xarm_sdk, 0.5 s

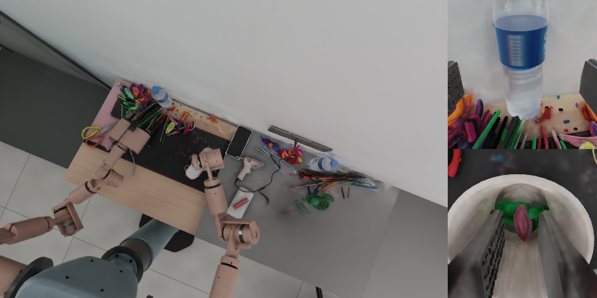R 512 -160 38, 0 1 -100, 94 -34 -1, 22. L 651 150 134, 95 -20 -24, -21 -98 -1, 81. Camera 534 -262 1249, 7 3 -100, 33 -94 0
right.set_servo_cartesian([512.3, -160.4, 38.0, -179.6, -0.2, 69.9])
right.set_gripper_position(232)
left.set_servo_cartesian([651.3, 149.5, 133.9, -178.6, -75.9, -13.3])
left.set_gripper_position(844)

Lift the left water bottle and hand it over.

right.set_servo_cartesian([511.5, -159.4, 70.0, -179.6, -0.3, 69.9])
right.set_gripper_position(226)
left.set_servo_cartesian([673.4, 144.8, 109.8, -179.0, -75.9, -12.7])
left.set_gripper_position(848)
